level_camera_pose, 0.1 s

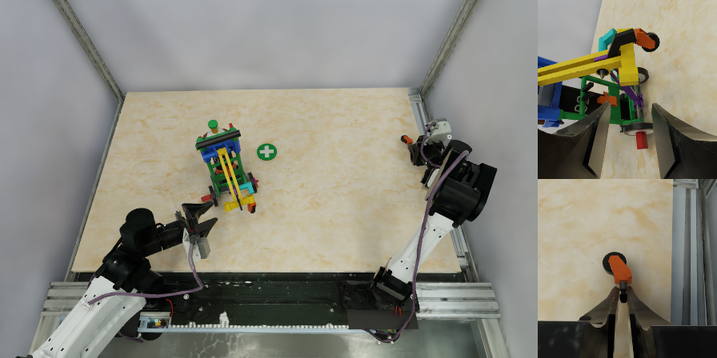R 442 907 630, -16 29 94, 99 1 16, 7. L -178 784 343, 86 22 46, 14 76 -63, 44. Camera 946, -3 87 49, 100 4 0
R611727408484529594599501516007 L455696336586522546514576437044

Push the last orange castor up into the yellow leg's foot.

R611723408485527595599499516000
